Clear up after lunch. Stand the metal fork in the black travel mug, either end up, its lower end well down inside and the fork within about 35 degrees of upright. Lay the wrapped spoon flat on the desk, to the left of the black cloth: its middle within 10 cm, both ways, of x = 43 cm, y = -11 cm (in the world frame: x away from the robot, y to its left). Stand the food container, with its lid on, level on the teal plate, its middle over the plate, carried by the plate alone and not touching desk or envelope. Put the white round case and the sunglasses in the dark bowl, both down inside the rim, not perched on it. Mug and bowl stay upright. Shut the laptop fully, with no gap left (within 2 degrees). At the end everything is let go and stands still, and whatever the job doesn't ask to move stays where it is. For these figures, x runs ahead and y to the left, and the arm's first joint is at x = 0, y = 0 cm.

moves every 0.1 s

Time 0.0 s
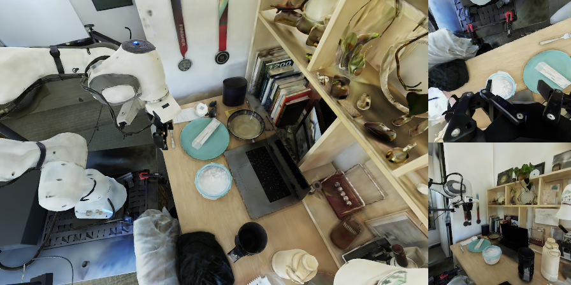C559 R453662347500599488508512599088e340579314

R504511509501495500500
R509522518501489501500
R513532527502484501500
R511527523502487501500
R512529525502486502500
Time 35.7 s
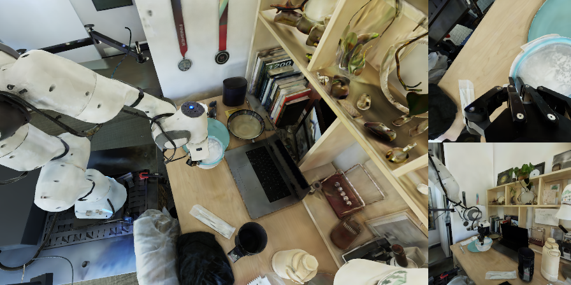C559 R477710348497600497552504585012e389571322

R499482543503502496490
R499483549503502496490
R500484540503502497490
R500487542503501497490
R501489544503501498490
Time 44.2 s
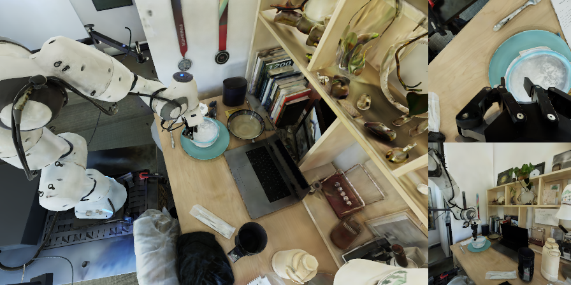C559 R470712385500600496537504593043e397574329

R487499518500474505500
R489500518500472506500
R489501519500471506500
R489501521499471506500
R489502523499470506500
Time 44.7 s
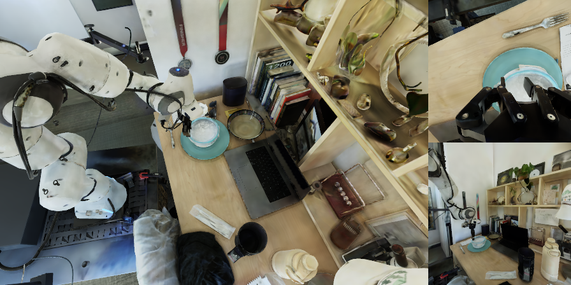C559 R463712389498600492503508600043e396574330

R488504524499470506500
R489506525499470506500
R489507525499470506500
R489508526499469506500
R488509527499469506500
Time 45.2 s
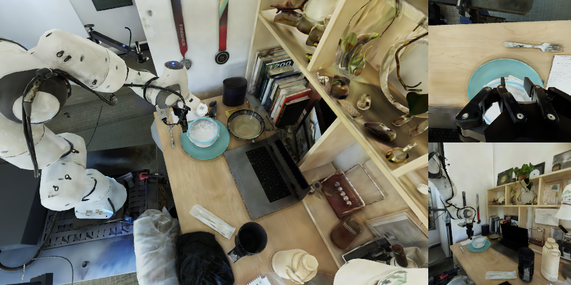C559 R457712395496599489468510594043e396574332

R488509528498469505500
R487509528498469505500
R487509529498469505500
R487509529498469506500
R487509528498470506500
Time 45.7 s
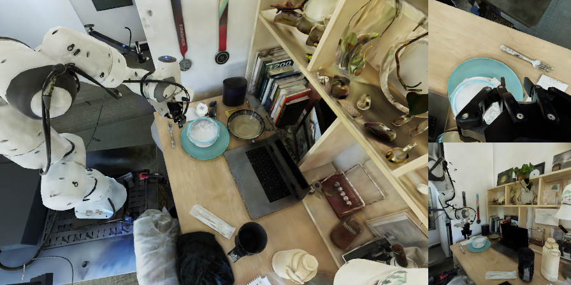C559 R449714402498599484437511577043e398575334

R488509528499470506500
R488509528499470506500
R489509527498469506500
R489509526498469506500
R490510526498469506500
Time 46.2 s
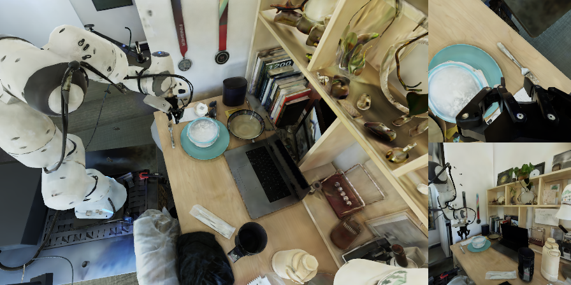C559 R444715408499598480416510553043e401577337

R491510525498470506500
R491510524498470506500
R492510524498470506500
R490511526498472506500
R488512528499474506500
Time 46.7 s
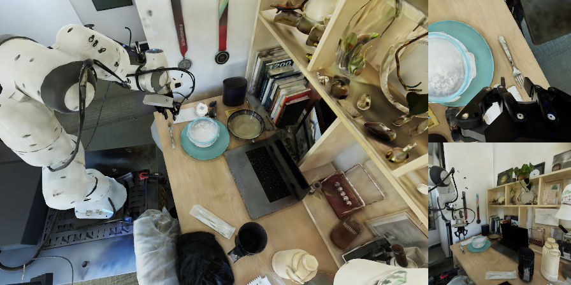C559 R439717413503597477403508522043e403579340

R487515529499476506500
R487517528499478506500
R489517525499481505500
R491516523499483505500
R496513519499488504500
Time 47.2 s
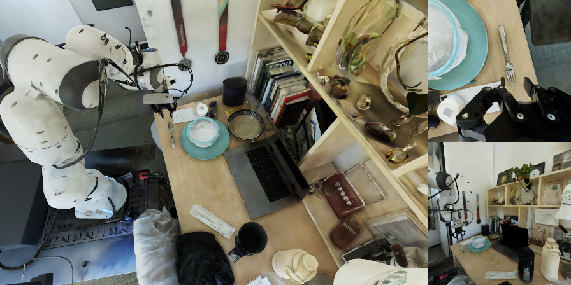C559 R433721419505597476400504498043e407582344

R498512517499488504500
R499513516500488504500
R498514516500487504500
R497514516500487504500
R497515517500487504500
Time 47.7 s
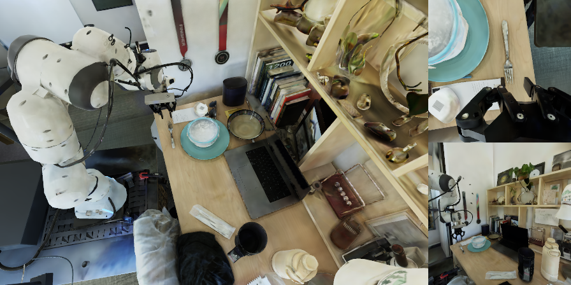C559 R432723421506597475401503487043e409583346

R497513516500488503500
R498511515500491503500
R499509514500494503500
R501508513501495503500
R502507512500496502500
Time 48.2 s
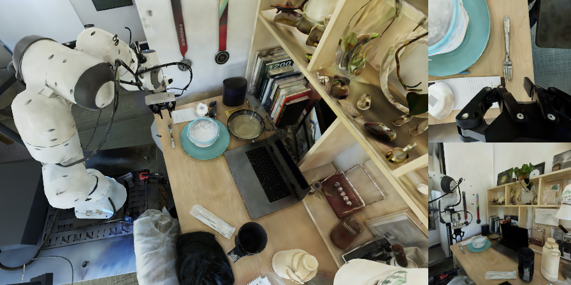C559 R431724422506597475402502481043e410584347

R502507511500496502500
R501507511500496502500
R501507509500497502500
R501506506
R502504503
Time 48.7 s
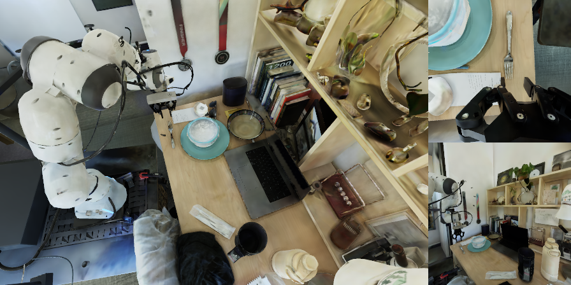C559 R431726424505597476402500478043e412586349

R502501501
hold
R500498499
R499498499
R499498498
R500498498
R500498498
R500498498
R501498498
R501498498
R502508493
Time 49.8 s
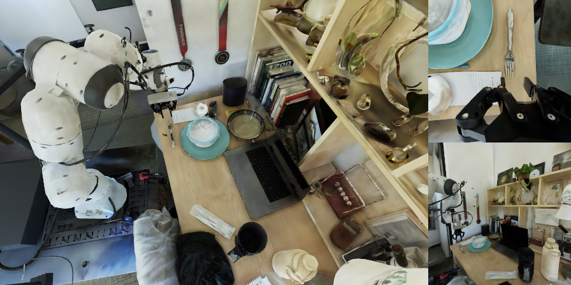C559 R431727425505597476403499478043e413587349

R503516490
R503522487
R500521491
R497522497503502501500
R495523501504502501500
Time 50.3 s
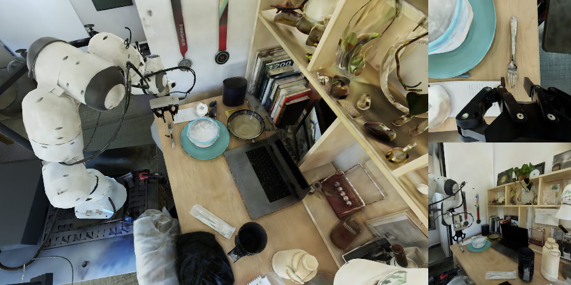C559 R434730420507596473403500477043e414588350

R495522503504502501500
R494522503503502501500
R494519504503502501500
R494518505503502501500
R494518505504503501500
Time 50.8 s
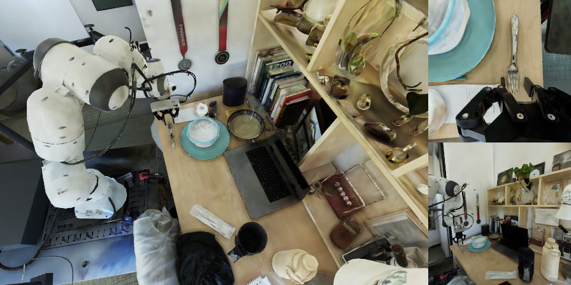C559 R434734419506596473403500476043e416589351

R495518505504503501500
R495517505504502501500
R494515505504502501500
R494512506503502501500
R493511506503502501500
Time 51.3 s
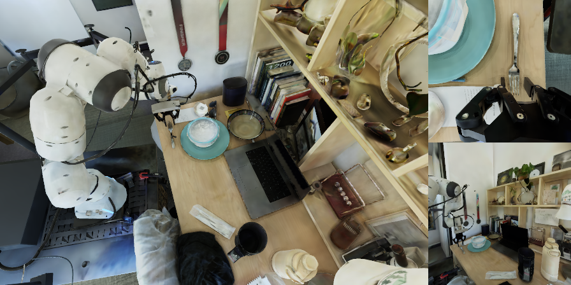C559 R434737418506596473403500477043e417590351

R494510506503502501500
R494510506503502501460
R495509505503502501460
R496506503502502500460
R498503501501501500469
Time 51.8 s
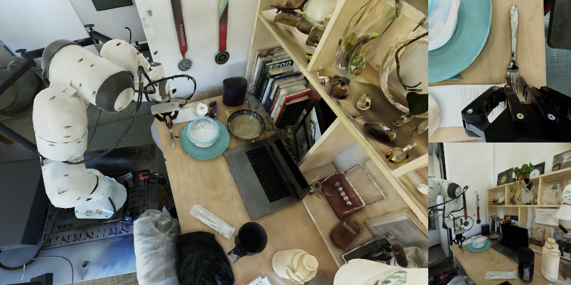C559 R433739420505597475402500479021e418591352

R500500501501500500479
R500500500500500500481
R500500500500500500481
R500500500500500500481
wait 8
R500484500
R500469500
R504449494503503499490
R508432487505506498490
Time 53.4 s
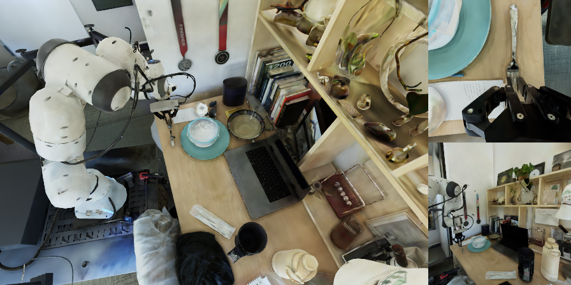C559 R433734422505597478402501482020e415589350

R519427466508509496490
R527431448510510494490
R522451451507507495490
R524458443506507494490
R524460442507508495490
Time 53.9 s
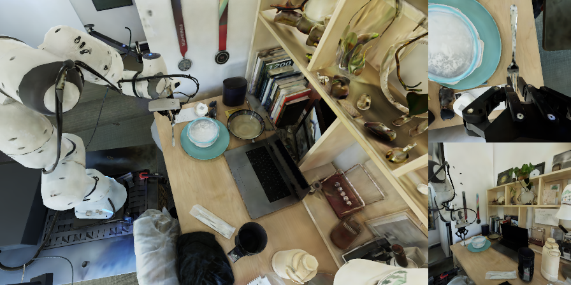C559 R442715411507599490400506496020e396576336

R525462444508508495490
R527462445507507494490
R525465448506506494490
R516473461504503495490
R514475463504503496490
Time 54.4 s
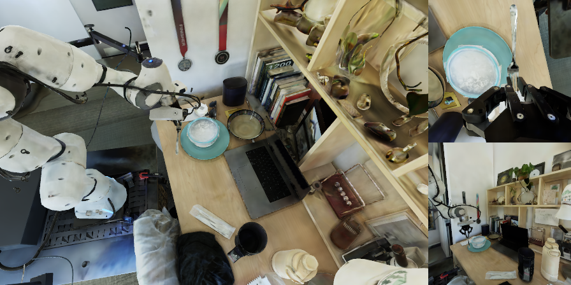C559 R452705397511599498401511507020e379571329

R514476464505504497490
R517474461506505497490
R513478469504503498490
R512477469505503498490
R511477469505503498490
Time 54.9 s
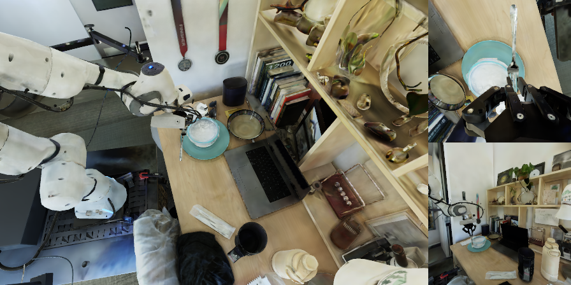C559 R461697384515599503402514517020e369571324

R514475465506504498490
R509480472505502498490
R509479471506503498490
R510479470506503498490
R513477466507504498490
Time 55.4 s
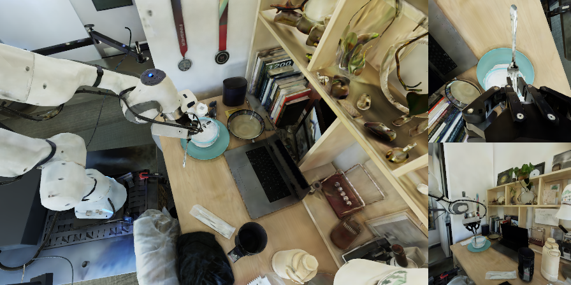C559 R468689373519598509405516526020e363572319

R510481473505502498490
R510482472506503498490
R512481470506503498490
R515479464507504498490
R512483470505503498490
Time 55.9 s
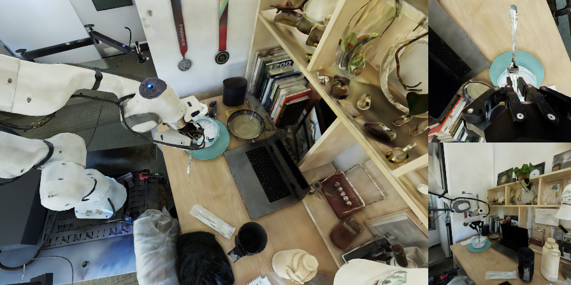C559 R475683362524596515408517535020e359572315

R512483469506503498490
R513483468506503498490
R516481464507504498490
R513484471506503498490
R515483471506503498490
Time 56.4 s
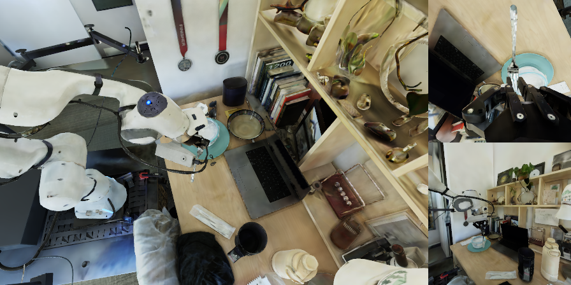C559 R481678351527594519411517543020e357573313

R517481470506503498490
R521479466507504497490
R518482473506502498490
R519482472506502498490
R520482471506502498490
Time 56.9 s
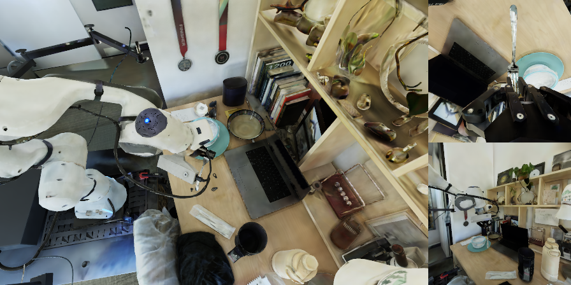C559 R488673338533592523416517552020e357573311

R523481466507503497490
R519485473506502498490
R520487472506502498490
R522488470506502499490
R526486465507503498490
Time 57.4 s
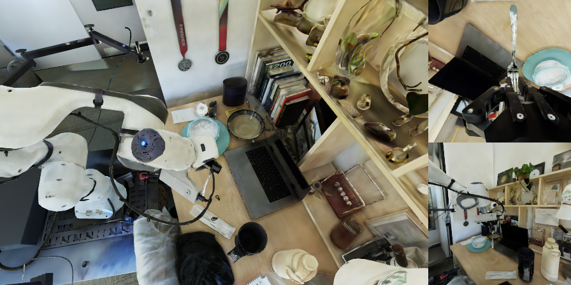C559 R494669327538588527421516559020e358573309

R523489472506502499490
R523489471506502499490
R524489470506502499490
R526487466507502498490
R522489473506500499490
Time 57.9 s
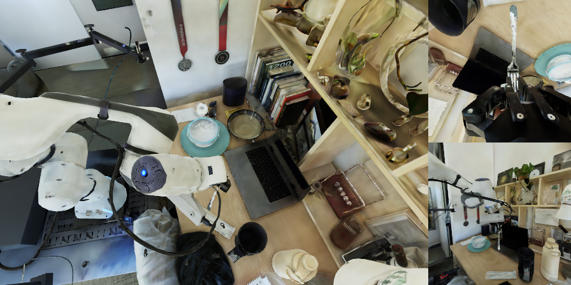C559 R503665312544585530428514567020e363572307

R522489473506500499490
R524489473507501499490
R526487469508502498490
R522489477507500498490
R523489476507499498490
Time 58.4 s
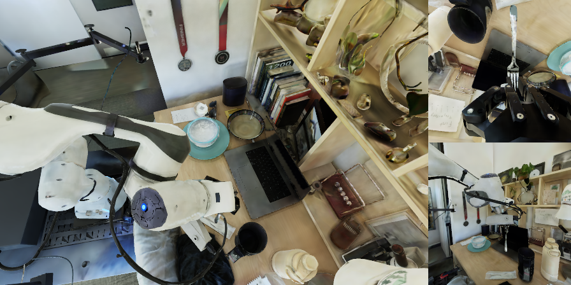C559 R509663299549581531434512574020e370571306

R525488475508500498490
R529486471509501497490
R525487479507499497490
R526487478507499497490
R528486477507500497490
